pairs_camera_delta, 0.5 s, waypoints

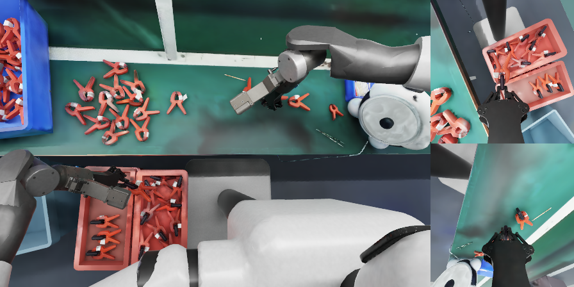R 153 -130 678, -7 13 99, -51 -85 7, 10. L -283 123 681, 33 22 92, -38 92 -9, 11. Camera 718, 10 -13 -99

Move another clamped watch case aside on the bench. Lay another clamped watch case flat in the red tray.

R: position x=-28 y=+41 z=+7 rotation rx=+1.6 ry=+2.5 rz=+1.5 grip=-10 | L: position x=-65 y=+41 z=+22 rotation rx=-0.3 ry=-4.6 rz=-5.9 grip=-11
